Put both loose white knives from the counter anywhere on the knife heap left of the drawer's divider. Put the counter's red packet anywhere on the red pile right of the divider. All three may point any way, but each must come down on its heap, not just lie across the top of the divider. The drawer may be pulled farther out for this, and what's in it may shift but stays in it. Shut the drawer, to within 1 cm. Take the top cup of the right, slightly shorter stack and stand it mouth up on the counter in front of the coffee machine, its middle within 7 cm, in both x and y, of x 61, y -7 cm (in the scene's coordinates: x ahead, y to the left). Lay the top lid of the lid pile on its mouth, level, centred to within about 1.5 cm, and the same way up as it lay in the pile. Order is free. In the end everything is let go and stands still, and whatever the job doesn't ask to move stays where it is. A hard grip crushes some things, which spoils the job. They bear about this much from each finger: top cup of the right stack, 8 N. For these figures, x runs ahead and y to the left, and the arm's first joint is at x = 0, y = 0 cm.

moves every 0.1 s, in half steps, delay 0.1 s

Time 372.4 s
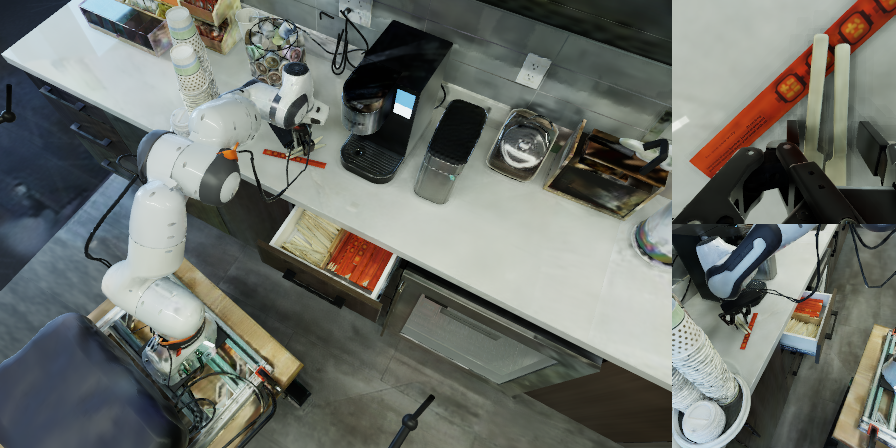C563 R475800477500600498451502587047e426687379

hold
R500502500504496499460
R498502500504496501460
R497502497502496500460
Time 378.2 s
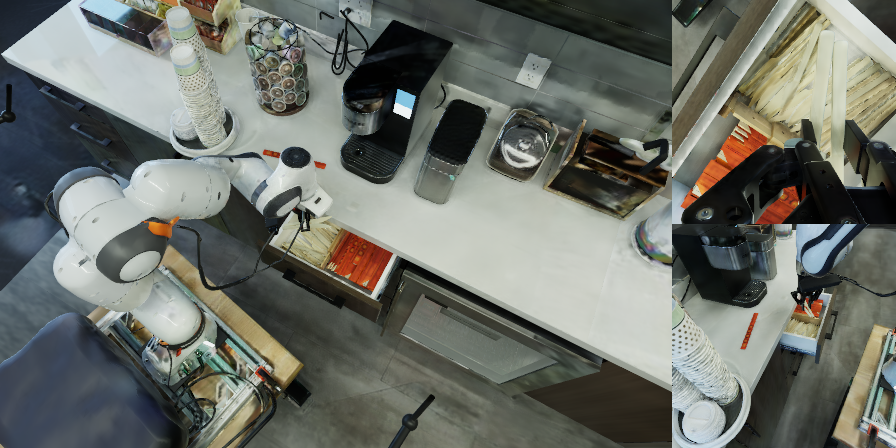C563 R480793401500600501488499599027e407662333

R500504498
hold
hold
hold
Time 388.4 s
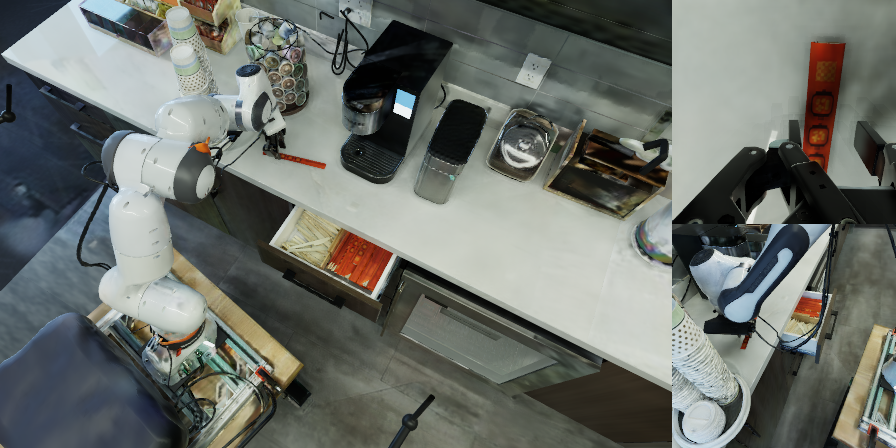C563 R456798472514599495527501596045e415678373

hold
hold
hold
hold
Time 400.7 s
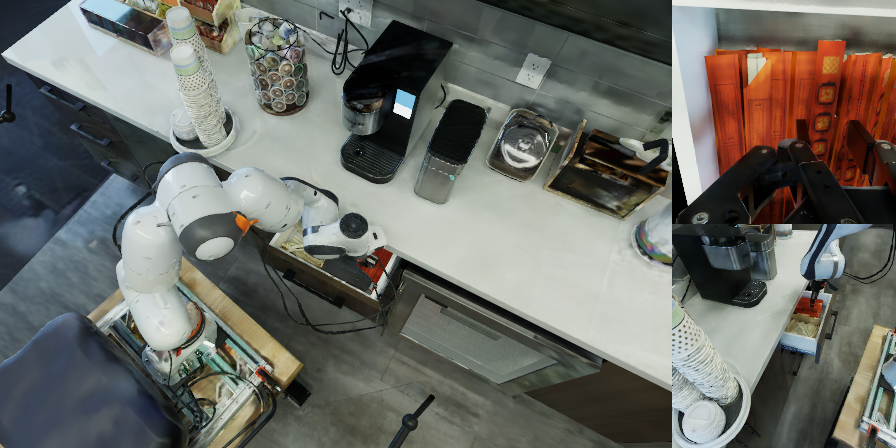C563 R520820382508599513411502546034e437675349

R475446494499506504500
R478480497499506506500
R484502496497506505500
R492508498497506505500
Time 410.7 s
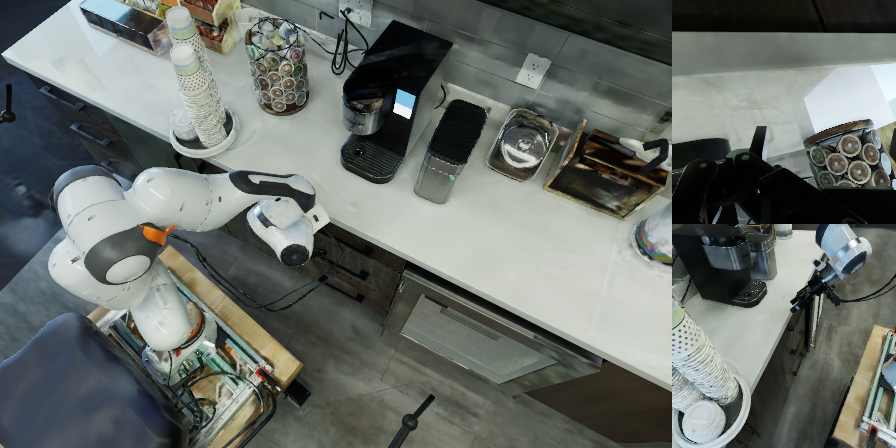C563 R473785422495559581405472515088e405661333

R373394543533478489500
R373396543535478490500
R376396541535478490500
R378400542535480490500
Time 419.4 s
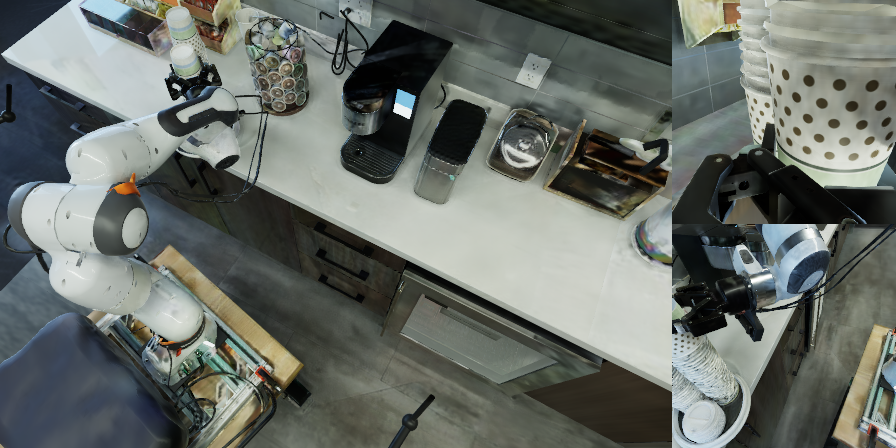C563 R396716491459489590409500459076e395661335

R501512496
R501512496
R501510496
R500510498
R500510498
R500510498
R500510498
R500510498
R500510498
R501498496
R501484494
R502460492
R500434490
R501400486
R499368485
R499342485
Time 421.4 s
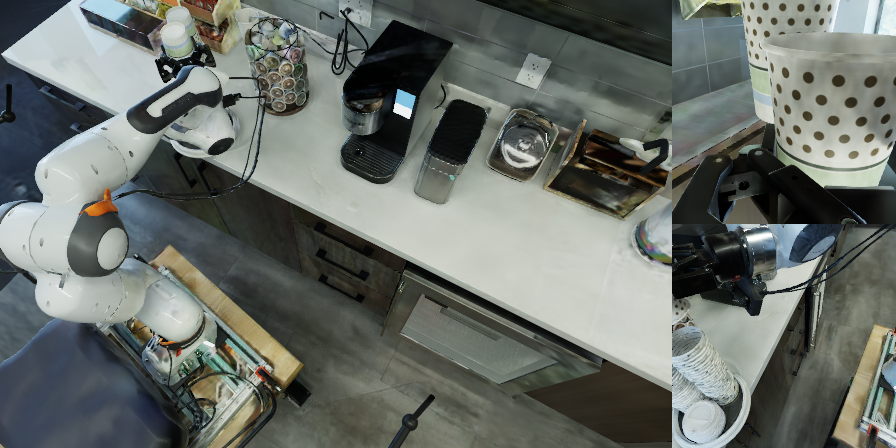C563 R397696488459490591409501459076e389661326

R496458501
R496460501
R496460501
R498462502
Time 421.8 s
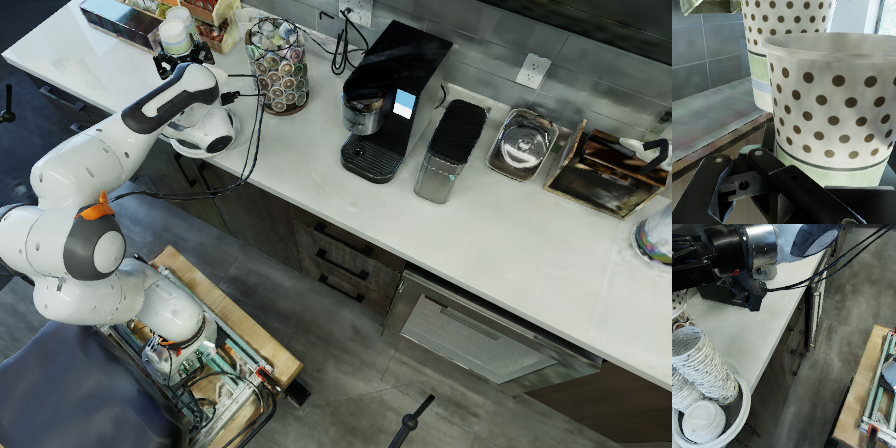C563 R397695488459490591409501459076e388661324

R498470500
R498484500
R498496500
hold
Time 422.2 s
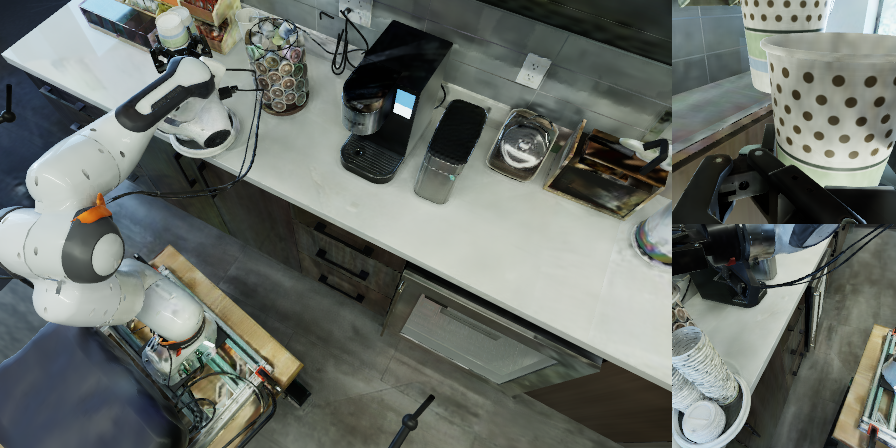C563 R397690488459490591409500459076e388661323

R500504500
R502504500
R502504500
R500504500
R500504500
R500504500
R500504500
R500504500
R525504487493500515500
R549504474485498529500
R570502463480498541500
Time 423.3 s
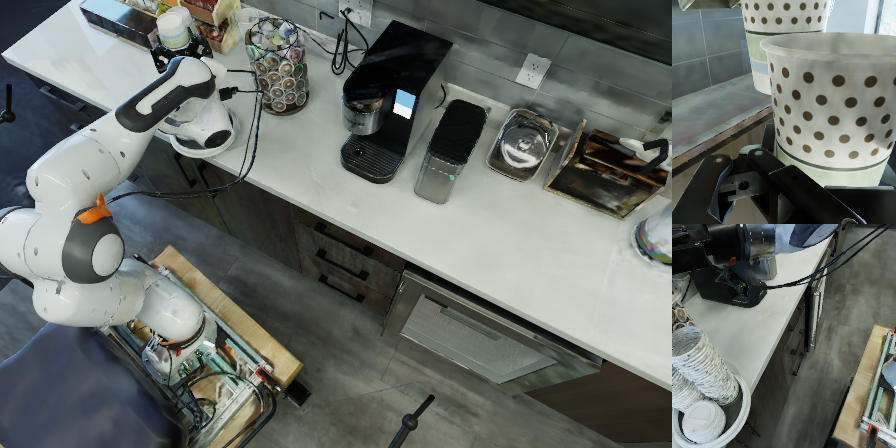C563 R397690488459490591409498459076e388661323

R574498453480498545500
R571500449479498548500
R565502447480498551500
R561504446480498551500
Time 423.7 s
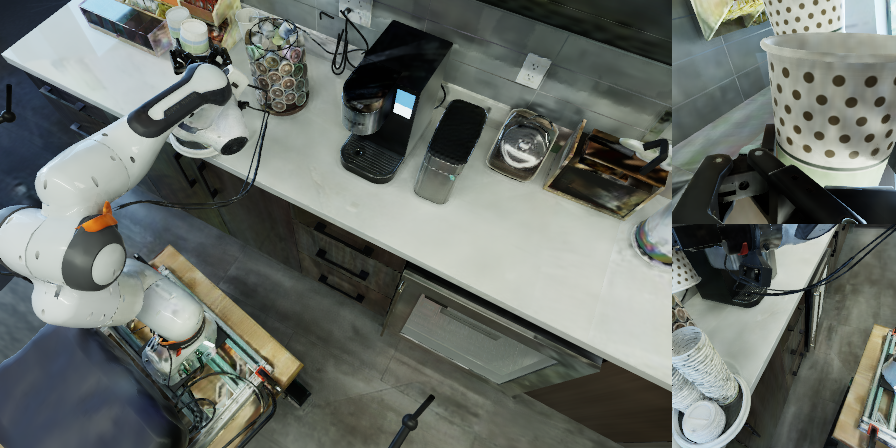C563 R410692484462493592412474461076e389661322

R561506446480498551500
R561508446480496551500
R563508447480498551500
R563512449480498551500
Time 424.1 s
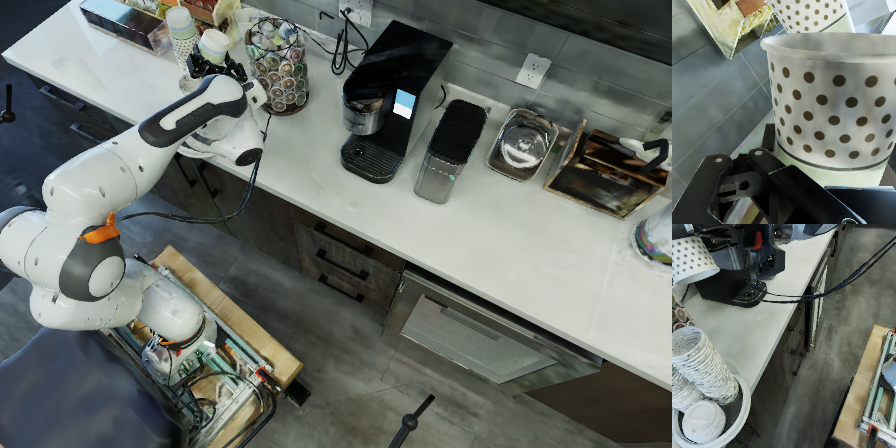C563 R422695477464495593424444468076e390661319

R563516449482498551500
R561522450482498551500
R561528450482498551500
R562536453482500553500
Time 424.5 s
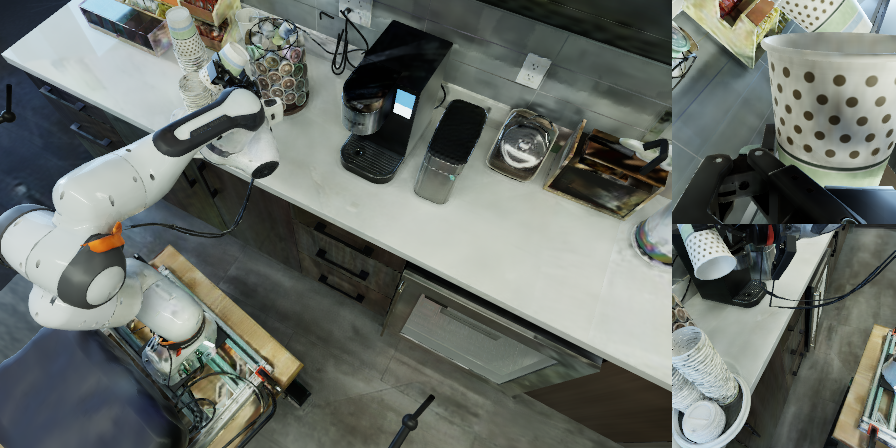C563 R432698472466496594438425475076e391661318

R561542457484500554500
R563548459484500554500
R562552461484500554500
R545534473489500539500
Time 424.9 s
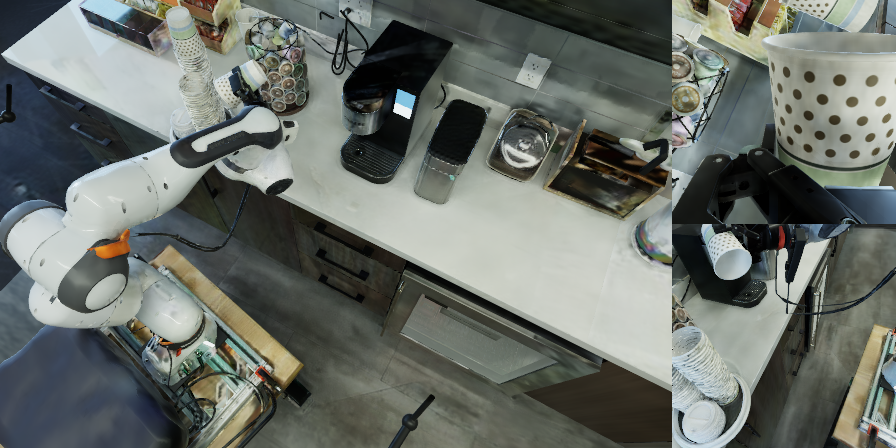C563 R442705465468498595460410484076e393661318

R545534475490500537500
R547536474489500541500
R536526477492498533500
R545532473492500537500
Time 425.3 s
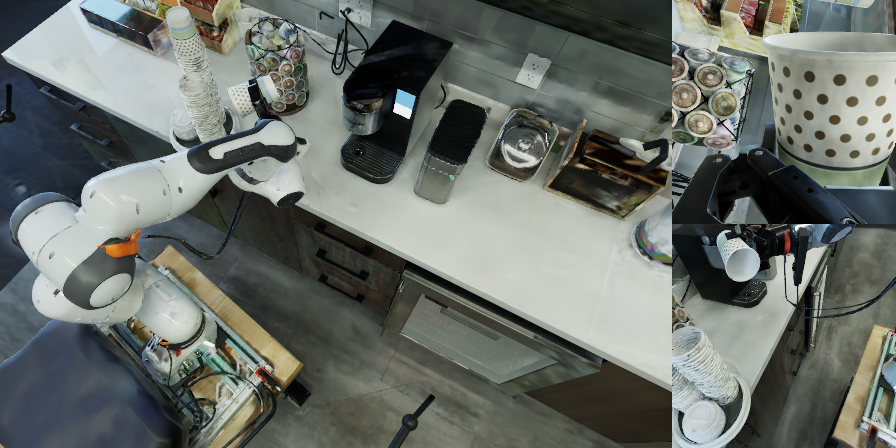C563 R451713461470499595482402494076e397661321

R552538471489500541500
R540528476492500533500
R545532473492500537500
R551536473488500542500
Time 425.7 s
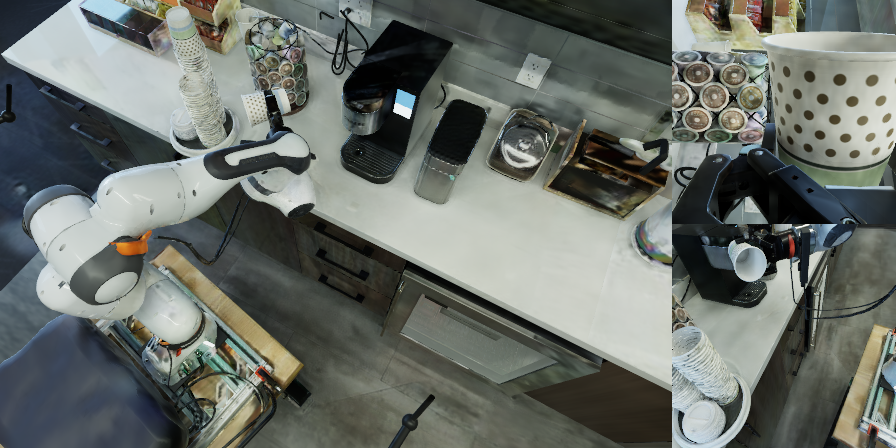C563 R458720457472501596499400500076e400661324

R540526478492500533500
R549530476492500535500
R553536475489500541500
R543524483492500533500
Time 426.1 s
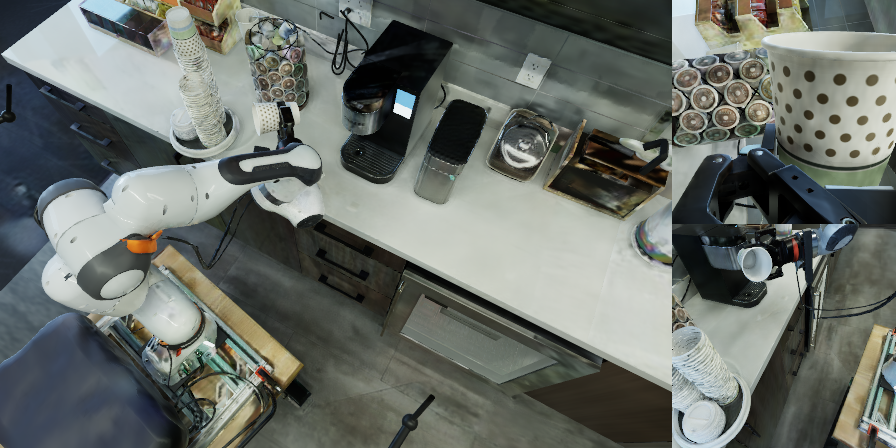C563 R464727453473502596517402507076e403661326

R551530483492500537500
R555536482491502541500
R546526488492500533500
R551534485492502535500
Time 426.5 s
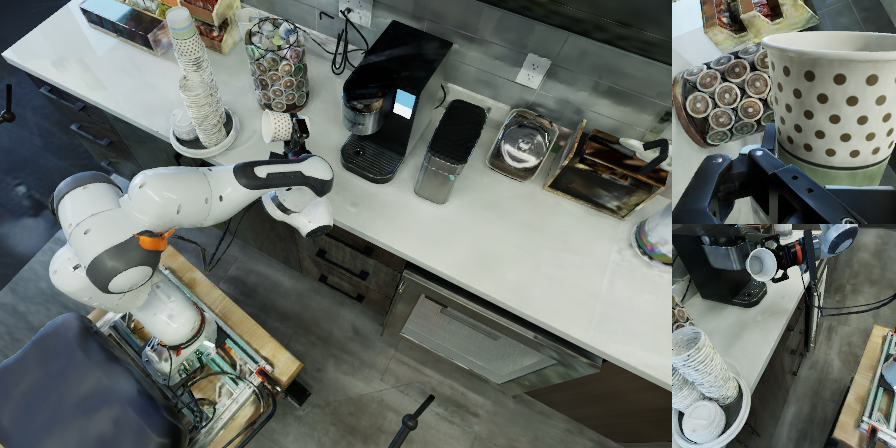C563 R470732450474504596533407513076e407661329

R555540484491502541500
R544528487492500533500
R549536484493500537500
R553542483492502543500
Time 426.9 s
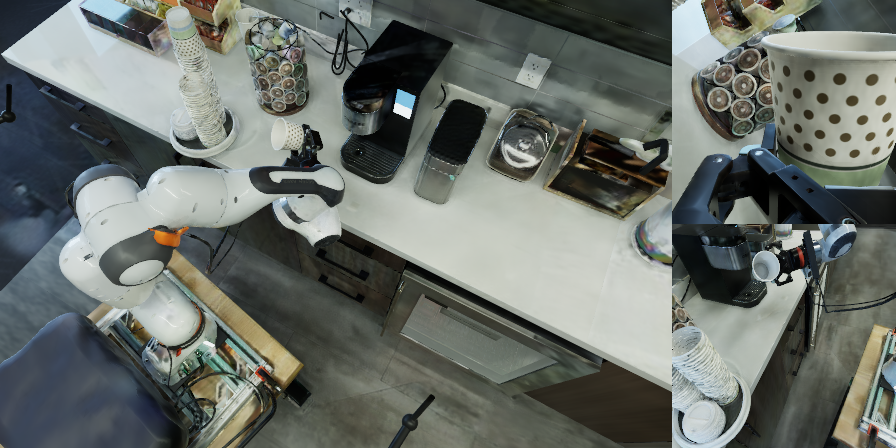C563 R477741446475505597551416518076e413662334

R558556480489504549500
R562564479488504553500
R548544488493502537500
R547546490493502537500
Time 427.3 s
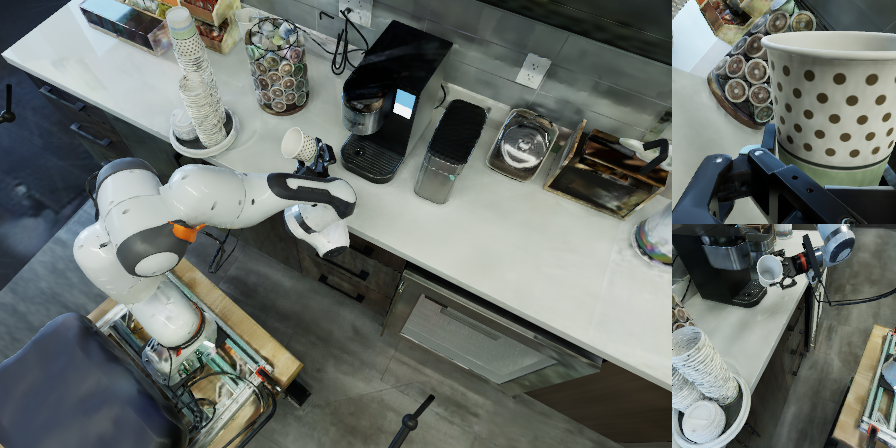C563 R483749443477507597567429521076e418664338

R548550488492504543500
R539534492494502534500
R544542487495504538500
R548548486495504542500
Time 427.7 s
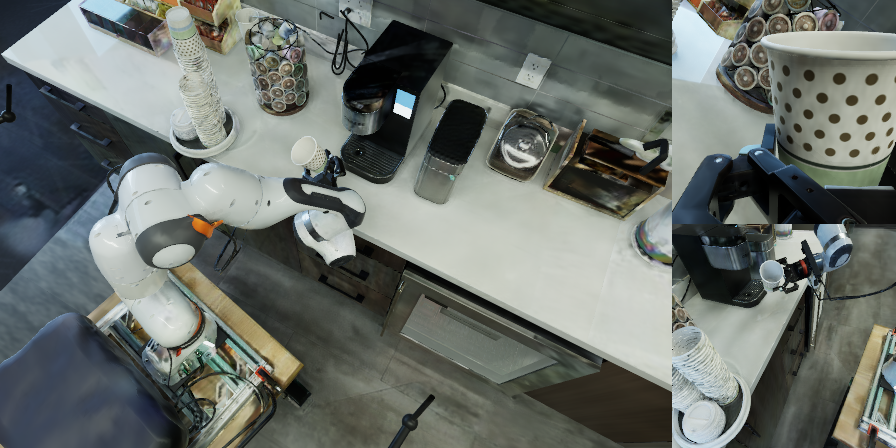C563 R488759440478508597581446523076e425667343

R541534489496504534500
R546544488495504538500
R550550487492504543500
R541536491496504534500
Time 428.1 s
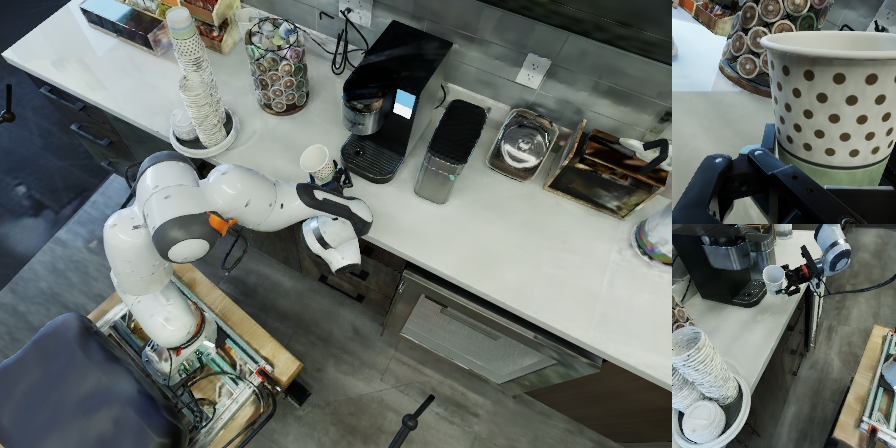C563 R493766438479509597589460523076e430670346

R546544488496504536500
R548550486495504542500
R541536489496504534500
R541540491497502532500
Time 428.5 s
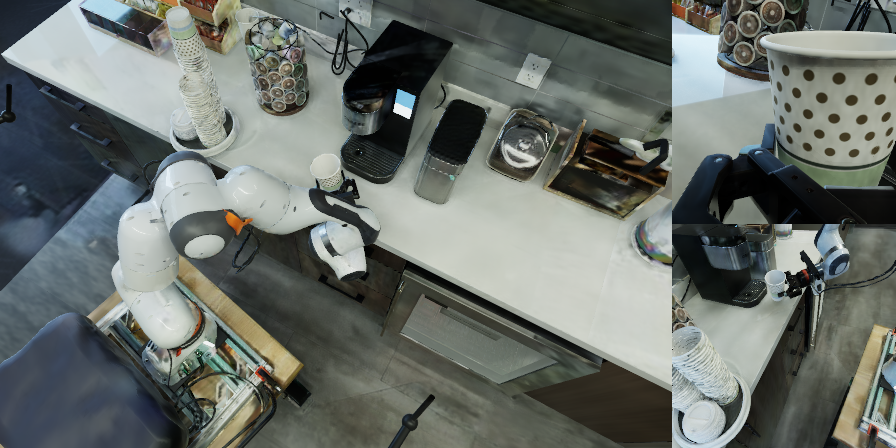C563 R498775435481511597596481521076e437675350

R537538492497502530500
R534536493498502528500
R528534496499502520500
R521528499503500513500
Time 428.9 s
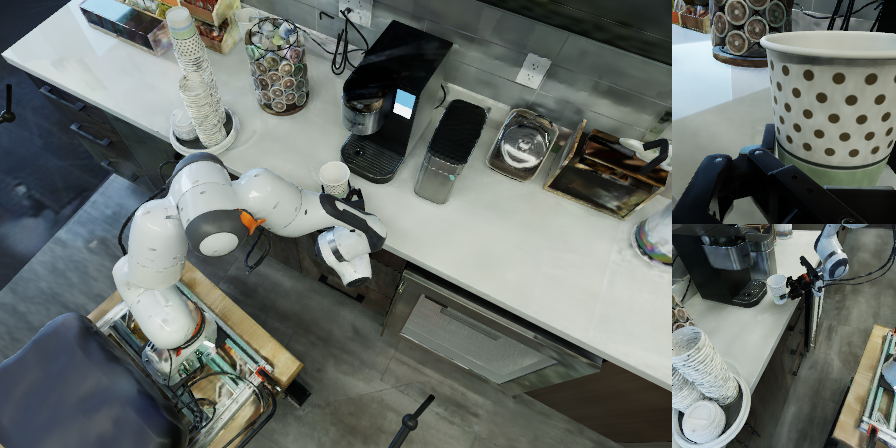C563 R502783433481513597598495520076e442679353

R516522502504500509500
R514516503507500506500
R513510505507500506500
R513506505507500504500
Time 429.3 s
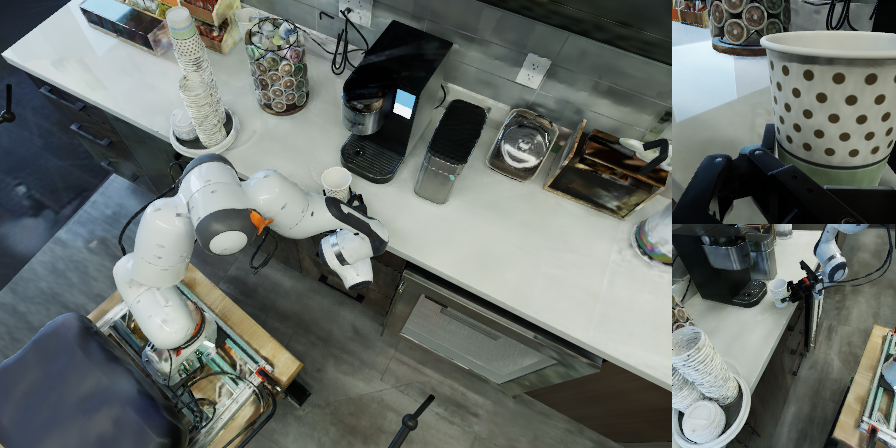C563 R503788433480514597598499520076e445682355

R515506506508500502500
R513512505506502501500
R511512507506502501500
R511510507
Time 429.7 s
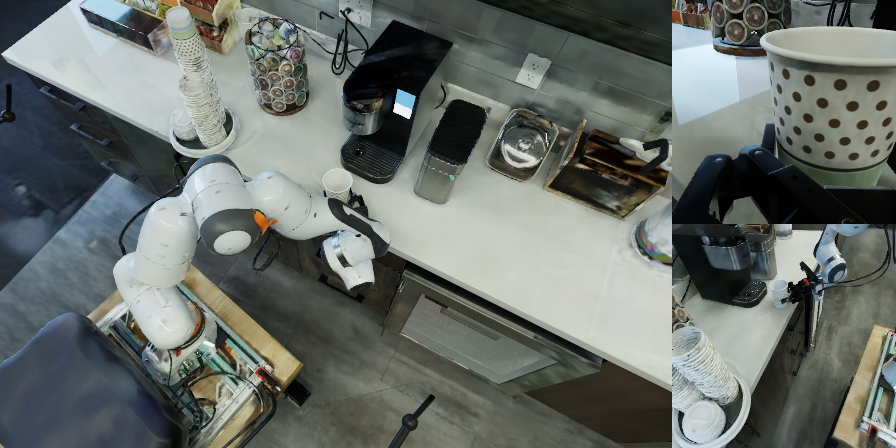C563 R503789432479513597598500521076e446684356

R511510507
R511508507
R513500507
R513494507506502499500
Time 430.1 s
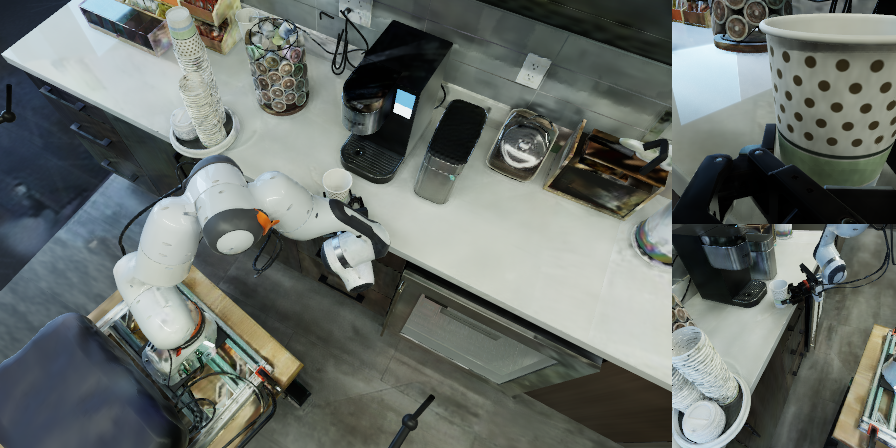C563 R503792433479513597598501521076e447685356

R511492505
R506492501
R502494500
R498496500
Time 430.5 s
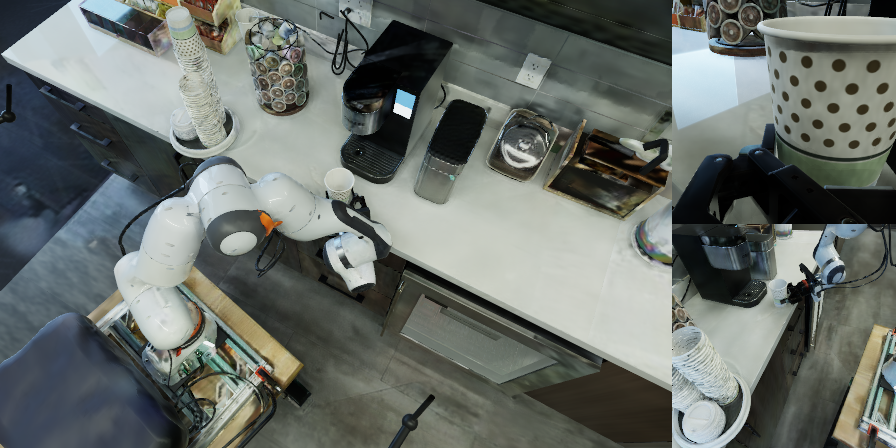C563 R505791433480511597598501520076e448686356

hold
hold
hold
hold
R498500500500500500512
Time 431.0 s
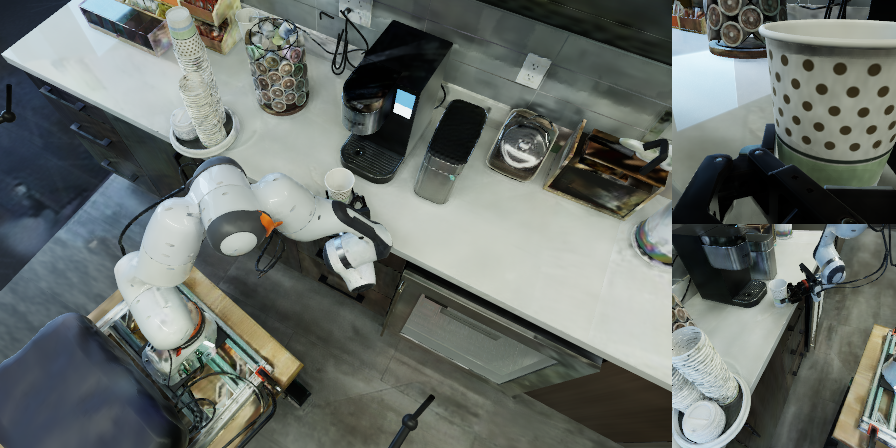C563 R505791433480510597598500520076e449686356

R498500500500500500512
R498500500500500500510
hold
hold
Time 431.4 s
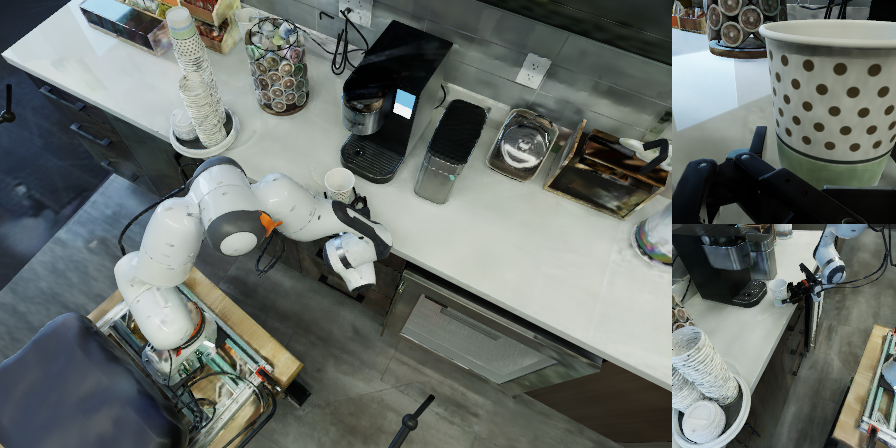C563 R505791433480510597598500520088e449686356

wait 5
R502494480
R507488461
R511478433
R514468411497498497500
R511466414
R507440424489492487500
